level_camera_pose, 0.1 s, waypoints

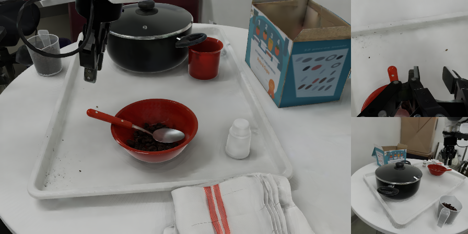R -153 306 529, -24 97 4, 7 -3 100, 40. Camera 442, 0 62 79, 100 0 0
R462576382476597504507497600040

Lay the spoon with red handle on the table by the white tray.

R465579374473596500498500600040
